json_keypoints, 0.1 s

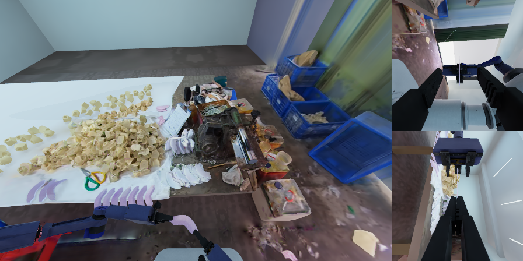R 333 6 118, 68 73 1, -2 0 100, 1. L 379 109 121, -11 -99 -1, -2 -1 100, 45. Base. Camera 292 1 739, 66 1 -75, 0 -100 -1
{"right": {"points": [250.7, -82.1, 116.7, 332.8, 5.6, 107.7, 332.5, 5.6, 128.4]}, "left": {"points": [392.0, 228.4, 122.8, 378.8, 108.6, 153.5, 379.7, 109.5, 88.7]}, "base": [0.0, 0.0, 0.000]}

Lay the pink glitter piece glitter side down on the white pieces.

{"right": {"points": [250.7, -82.1, 116.4, 332.9, 5.5, 107.8, 332.6, 5.5, 127.8]}, "left": {"points": [388.4, 229.8, 125.2, 376.3, 110.4, 157.9, 377.5, 110.3, 92.3]}, "base": [0.0, 0.0, -0.001]}
